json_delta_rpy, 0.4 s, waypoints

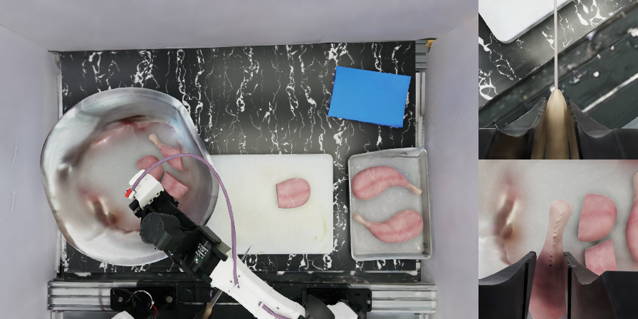R 342 244 153, 43 74 -52, 69 -64 -35, 29. L 25 90 105, 65 -42 -64, -55 -84 0, 20. Camera 455 0 852, -2 1 -100, 0 -100 -1

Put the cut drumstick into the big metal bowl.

{"right": {"position": {"x": 1.6, "y": 64.6, "z": -10.3}, "rotation": {"roll": 7.5, "pitch": -3.2, "yaw": 1.1}, "grip": 0.00}, "left": {"grip": 0.00}}
